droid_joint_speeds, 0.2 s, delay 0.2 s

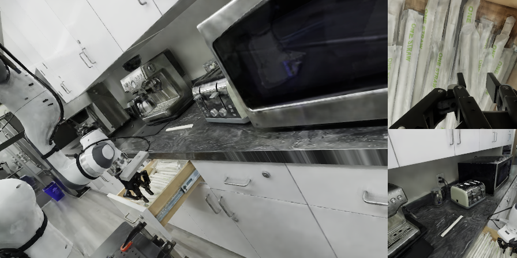R joints 28 17 2 -158 -20 177 -57, 322 213 -92, 5 0 -100, -96 -27 -5, 33. Camera 138 -698 333, 49 81 -32, 62 -58 -53

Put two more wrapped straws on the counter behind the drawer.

[0.00, 0.01, 0.00, 0.00, 0.00, 0.00, 0.00, 0.63]
